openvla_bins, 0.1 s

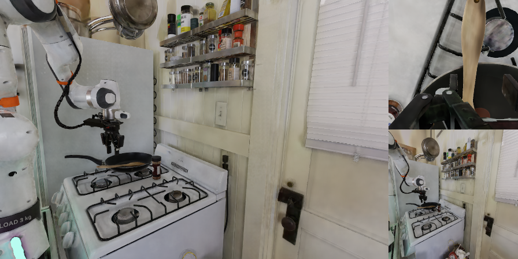R -403 114 944, -2 98 18, -88 -11 46, 51. Camera 464, 3 -98 -17

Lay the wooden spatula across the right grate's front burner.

129 137 132 128 128 128 147
